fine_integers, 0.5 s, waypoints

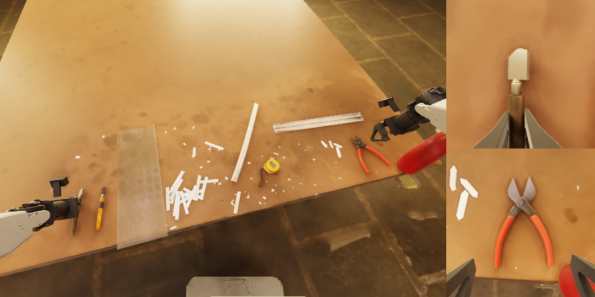R 633 -539 131, 14 6 -99, 33 -94 -1, 88. L 400 592 18, 43 6 -90, 14 -99 0, 14. Base. Head 0 58. Camera 159 63 810, 52 0 -85, 0 -100 0
63299,-53897,13109,-30536,-5228,-2286,8788,40011,59185,1796,-30266,-2130,-6985,1397,0,0,0,0,10066

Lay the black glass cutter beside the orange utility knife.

64240,-54197,12685,-30605,-5287,-2591,8908,40083,59204,1850,-30270,-2131,-7006,3402,-3,-1,2,0,10094
